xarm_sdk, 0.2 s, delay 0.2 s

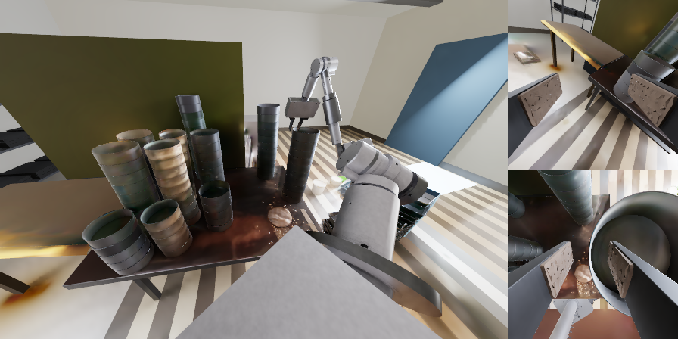R 523 -735 517, 32 -18 -93, -55 -83 -3, 39. L 437 431 262, 93 -2 -38, 10 -95 31, 78. Base. Head -40 32. Camera 62 -36 747, 64 -55 -54, -65 -76 1
right.set_servo_cartesian([523.4, -735.4, 516.9, -178.4, -21.5, -34.0])
right.set_gripper_position(423)
left.set_servo_cartesian([436.8, 431.2, 261.6, 140.7, -60.9, 41.7])
left.set_gripper_position(850)
base.move(0.0, 0.0, 0.0)
head.move(-40.0, 32.0)

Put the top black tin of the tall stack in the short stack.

right.set_servo_cartesian([522.7, -733.9, 485.4, -178.4, -21.4, -34.0])
right.set_gripper_position(332)
left.set_servo_cartesian([437.0, 430.9, 261.5, 140.4, -60.9, 41.9])
